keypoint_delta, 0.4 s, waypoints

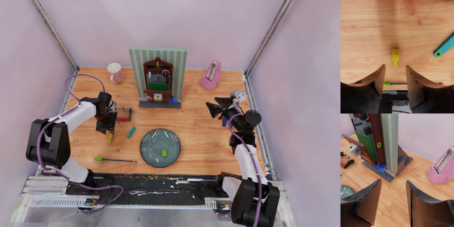R 205 662 452, -59 -4 81, 81 0 59, 44. L -298 863 390, 1 99 12, 100 0 -3, 38. Camera 917, 2 86 50, 100 -2 0

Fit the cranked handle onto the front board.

R500500500497500498504500503 L497483493507500502498501500
